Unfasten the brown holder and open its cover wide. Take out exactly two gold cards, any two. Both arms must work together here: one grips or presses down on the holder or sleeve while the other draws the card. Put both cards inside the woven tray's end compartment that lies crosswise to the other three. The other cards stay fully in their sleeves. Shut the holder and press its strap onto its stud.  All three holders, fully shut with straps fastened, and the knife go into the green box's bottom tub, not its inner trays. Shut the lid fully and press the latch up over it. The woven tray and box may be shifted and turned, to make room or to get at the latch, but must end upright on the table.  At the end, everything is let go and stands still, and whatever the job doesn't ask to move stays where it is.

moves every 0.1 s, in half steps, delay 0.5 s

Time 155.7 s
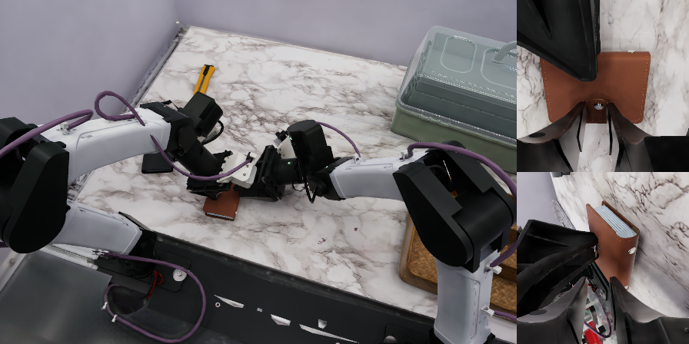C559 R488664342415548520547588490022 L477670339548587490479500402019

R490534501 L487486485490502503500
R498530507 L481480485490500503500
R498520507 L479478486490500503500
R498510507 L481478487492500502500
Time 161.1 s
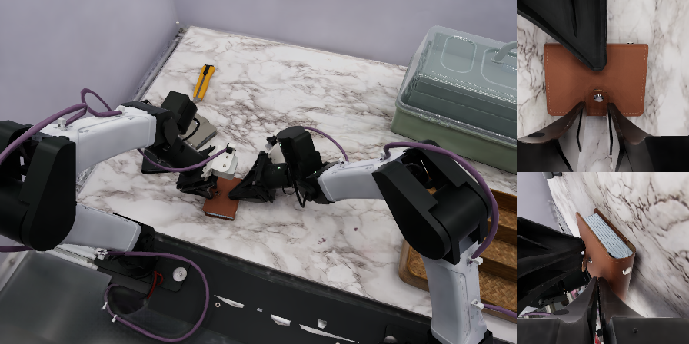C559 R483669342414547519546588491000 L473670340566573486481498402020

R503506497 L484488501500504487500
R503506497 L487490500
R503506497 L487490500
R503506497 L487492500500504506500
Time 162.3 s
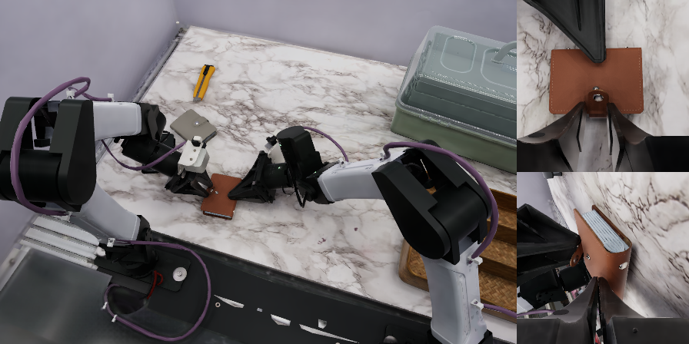C559 R482669342414547518546588491000 L470669341582554483478502402020

R503506497 L497496499
R503506497 L500496500
R503506497 L500496500
R504506499
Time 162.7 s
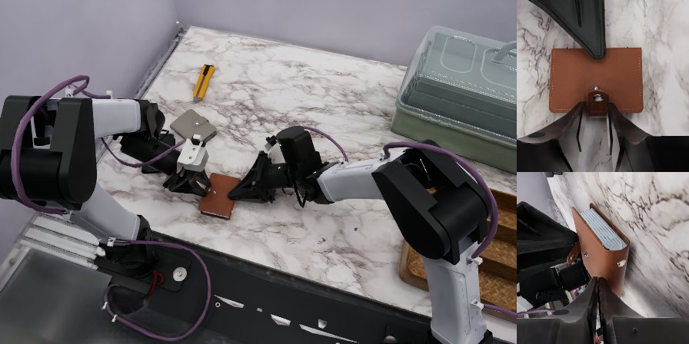C559 R482669342414547518546588491000 L469668341581556482478501402020

R504506499
R501496497 L502496499499500498520
R499488496499502498500 L502498499499500498520
R497478497 L504496499501500496516
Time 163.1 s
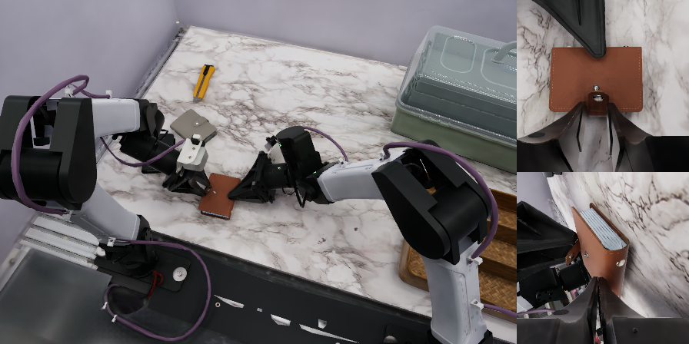C559 R482669342414547518546588491000 L469668341581556482478500402020

R497468499 L511494501502500493500
R511470496 L503500503501500491500
R527472493 L497504505501498491500
R539476490 L489510506501498491500
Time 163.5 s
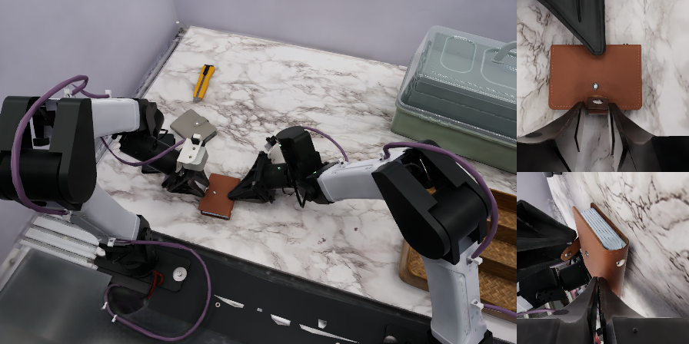C559 R482669342414547518546588491000 L468668341579558482479498402038

R546478485 L487514504501498489500
R537476492 L490518501499500490500
R519468500506502506500 L494520500499500492500
R499458509512500511500 L503522497501502491500
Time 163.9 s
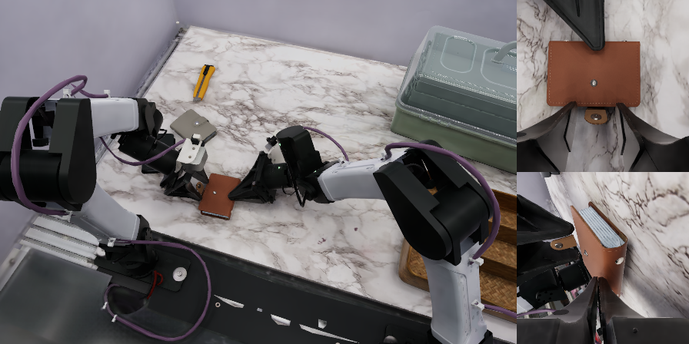C559 R483669341415549518548587489000 L467668341579558483480499402039

R489452518516500516500 L507526496502502493500
R489458518514502517500 L513524494502504493500
R487464519514502517500 L517520493500506494500
R487466519513502515500 L518514490500506494500
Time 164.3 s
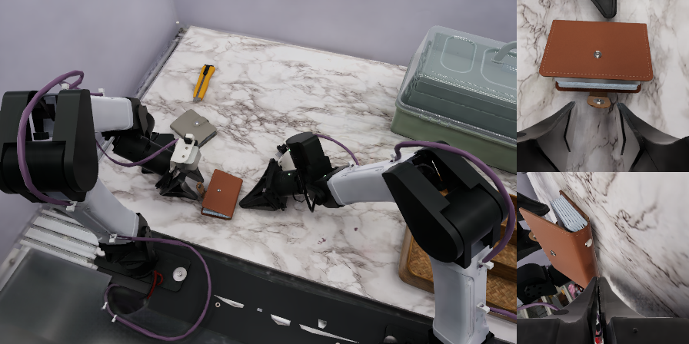C559 R490674337418555516553583485000 L464670342581557485482498402039

R483466520511502515500 L522512489500506494500
R479468519511502515500 L524510488498506494500
R473470521511502515500 L520510489498506492500
R471472522511502513500 L517510488498504492500
